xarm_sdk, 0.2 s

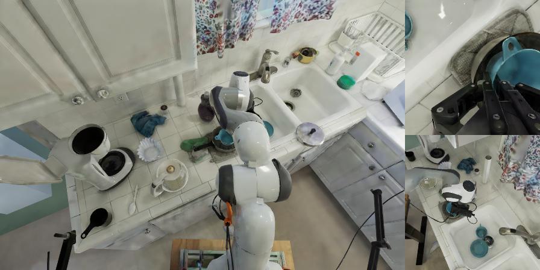R 657 10 257, -23 6 -97, -95 20 24, 3. Camera 67 134 1205, 51 2 -86, 2 -100 -1
arm.set_servo_cartesian([656.5, 9.5, 257.3, 166.3, 0.5, -101.7])
arm.set_gripper_position(35)

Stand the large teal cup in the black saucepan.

arm.set_servo_cartesian([653.9, 14.4, 252.3, 167.2, 1.2, -103.3])
arm.set_gripper_position(0)
